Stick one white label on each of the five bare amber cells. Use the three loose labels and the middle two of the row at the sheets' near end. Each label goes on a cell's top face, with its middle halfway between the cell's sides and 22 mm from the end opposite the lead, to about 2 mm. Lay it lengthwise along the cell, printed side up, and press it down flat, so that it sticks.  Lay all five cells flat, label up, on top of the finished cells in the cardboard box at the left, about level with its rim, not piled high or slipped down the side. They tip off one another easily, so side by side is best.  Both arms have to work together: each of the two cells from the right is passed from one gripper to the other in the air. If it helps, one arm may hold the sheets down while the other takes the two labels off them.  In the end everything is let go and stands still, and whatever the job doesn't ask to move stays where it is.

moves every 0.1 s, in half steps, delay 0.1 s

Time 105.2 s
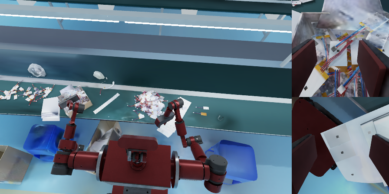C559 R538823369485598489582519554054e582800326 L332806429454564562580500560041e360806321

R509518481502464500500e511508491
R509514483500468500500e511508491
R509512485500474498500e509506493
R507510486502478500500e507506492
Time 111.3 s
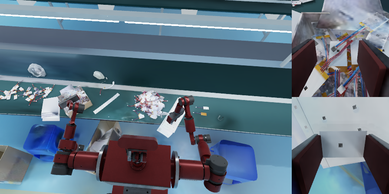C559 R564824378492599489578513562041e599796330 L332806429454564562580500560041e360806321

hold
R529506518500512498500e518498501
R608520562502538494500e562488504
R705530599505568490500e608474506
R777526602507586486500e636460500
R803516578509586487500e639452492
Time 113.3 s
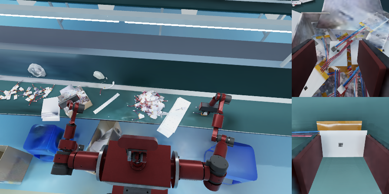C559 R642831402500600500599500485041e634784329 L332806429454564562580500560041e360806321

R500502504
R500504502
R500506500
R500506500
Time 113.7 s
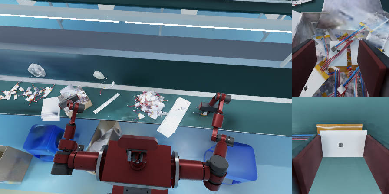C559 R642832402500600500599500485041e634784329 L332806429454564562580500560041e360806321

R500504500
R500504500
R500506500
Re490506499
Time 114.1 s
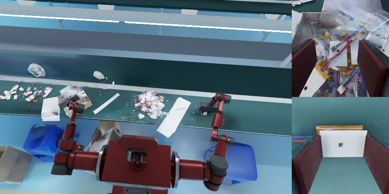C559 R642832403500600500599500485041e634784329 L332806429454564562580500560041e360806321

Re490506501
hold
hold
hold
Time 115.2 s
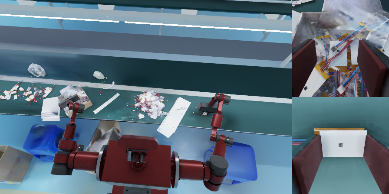C559 R642834403500600500599500485041e633785329 L332806429454564562580500560041e360806321

R500508500
R500508500
R500506500
R500504500
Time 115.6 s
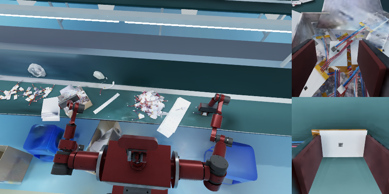C559 R642836403500600500599500485041e632785329 L332806429454564562580500560041e360806321

R500502500500500500514
R500502500500500500506
hold
hold
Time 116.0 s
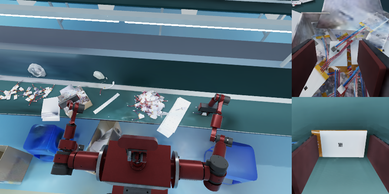C559 R642836403500600500599501485049e632785329 L332806429454564562580500560041e360806321

hold
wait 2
R500488500
R500476500
R500484500
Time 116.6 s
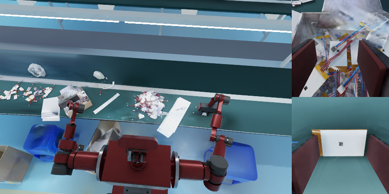C559 R642835403500600500599500485048e632785329 L332806429454564562580500560041e360806321

R500496500
hold
hold
R498500500500544500460
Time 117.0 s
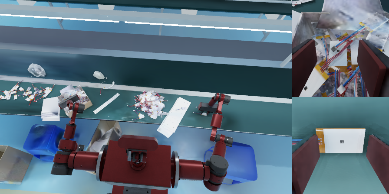C559 R642834403500600500599500485048e632785330 L332806429454564562580500560041e360806321

R500500500500590500460
R498500500500598500486
R498500500500598500500
R498500500500598500500
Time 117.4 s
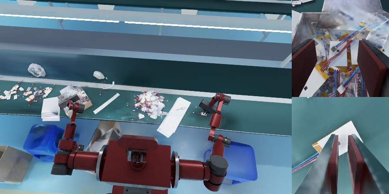C559 R643833403500600500569500428009e628786331 L332806429454564562580500560041e360806321

R498502500500596500500
R498502502502596500500
R498500500500598500500
R498506502500554500500
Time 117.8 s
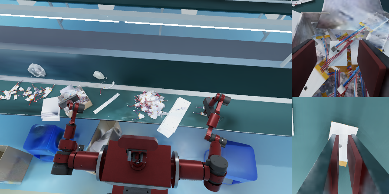C559 R643833403500600500499500400008e623787332 L332806429454564562580500560041e360806321

R498512506500508500500
R500512506
R502510504
R500510500
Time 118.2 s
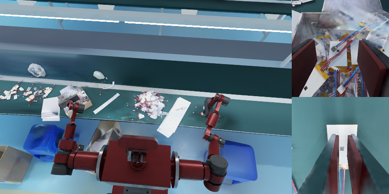C559 R642836403500600500485500401008e621787333 L332806429454564562580500560041e360806321

R500498500
R500486502
R502488500500500500534
R504496500500500500534
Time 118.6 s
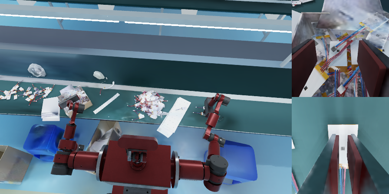C559 R643835404500600500485500401020e621787333 L332806429454564562580500560041e360806321

R506498500500500500510
R506498498
R504498498
R504498500
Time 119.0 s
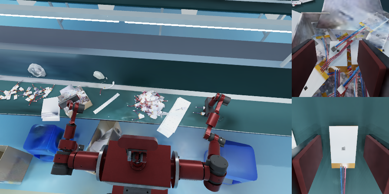C559 R643834404500600500485500401042e621786333 L332806429454564562580500560041e360806321

R506498500
R506498498
R506498498
R504500500
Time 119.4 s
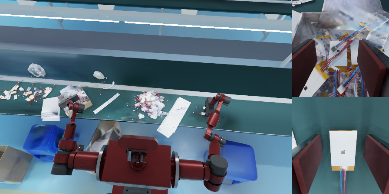C559 R644834403500600500485500401042e622786333 L332806429454564562580500560041e360806321

hold
hold
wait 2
R504506498500500500495
R508512499500500500495
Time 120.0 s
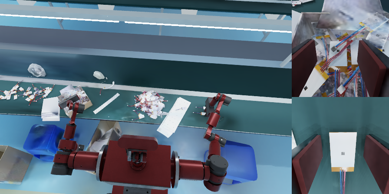C559 R645834403500600500485500401040e622786333 L332806429454564562580500560041e360806321

R508510499
R504508500
R500510500
R500506500500502500484
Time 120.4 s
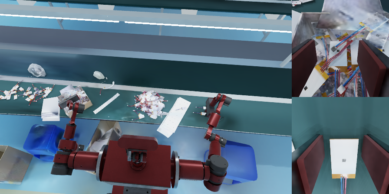C559 R646836403500600500485500401038e623786333 L332806429454564562580500560041e360806321

R500502500500502500484
R500500500500500500495
R500500500500500500495
R500500500500500500495
R500490498500500500505
R500476500
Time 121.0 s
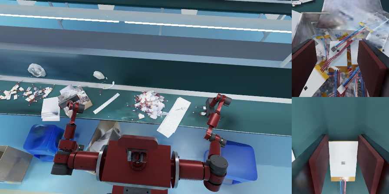C559 R646836403500600500484500401027e623786333 L332806429454564562580500560041e360806321

R500472500
R500472500
R500480502
R500492502
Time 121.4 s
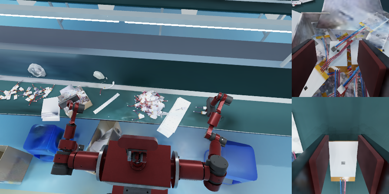C559 R646831403500600500484500401027e623785334 L332806429454564562580500560041e360806321

hold
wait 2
L526504506494506498500e511498515
L592512525483522491500e539492549
L667508542473540484500e568482583
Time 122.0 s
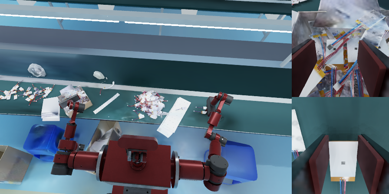C559 R646830403500600500484500401027e623785334 L337806430457567561583502556041e363805325

L707488545469554484500e581470600
L694470532475556488500e576464592
L629470517486538493500e552472558
L552484508496514498500e520486524
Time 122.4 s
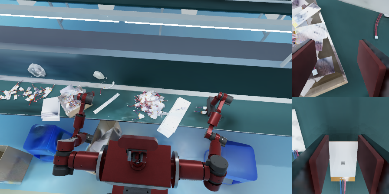C559 R646830403500600500484500401027e623785334 L376804438486582556597502522041e376800341

L510496503
hold
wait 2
L516502501498504500500e506498504
L558508504492518497500e523496512
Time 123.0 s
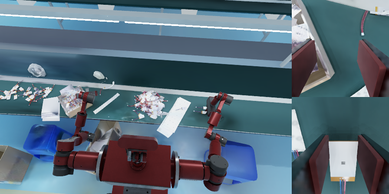C559 R646830403500600500484500401027e623785334 L380803438489582555598501518041e380799344

L614514504488538497500e545490521
L664512502486554497500e566486529
L703504492484568497500e584476536
L732490477486580497500e595468541
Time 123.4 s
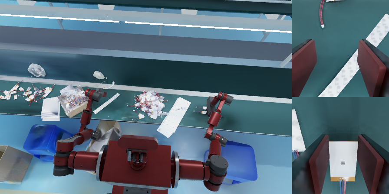C559 R646830403500600500484500401027e623785334 L408806438507588548599501485041e390796349

L748472458488588497500e603458539
L749456436492594497500e610450538
L737444417498596498500e608444530
L715436405500594500500e605440524
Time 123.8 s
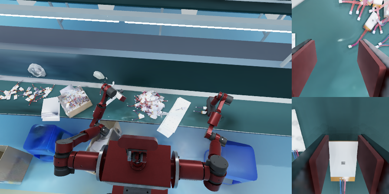C559 R646830403500600500484500401027e623785334 L461801427533591526566497425041e412787357

L686432397502588500500e597436519
L654434399506576498500e583442510
L617444412506562500500e568450505
L581458432504548500500e552460502
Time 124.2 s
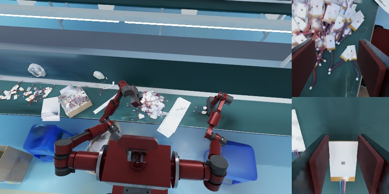C559 R646830403500600500484500401027e623785334 L498787406542591503509499400041e431775360

L545476459502528500500e530478500
L517490483502510500500e510492499
L502498496
hold
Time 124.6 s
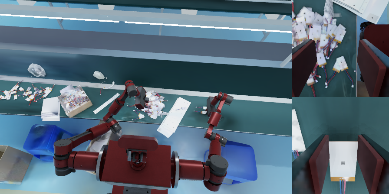C559 R646830403500600500484500401027e623785334 L507783398542591497491501400041e438770360

hold
hold
R479498507502500502500e492502501
R422492522504500506500e467506510
R349482539507500515500e434508519
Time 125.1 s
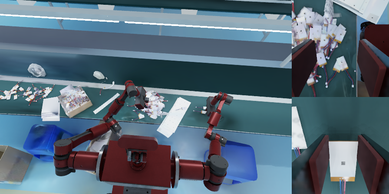C559 R642830405499600501483501401027e620785335 L507783398542591497491501400041e438770360

R286468547509498521500e406508525
R239452537508498525500e384504526
R210436517508496527500e370500519
R202422489504492528500e365496512
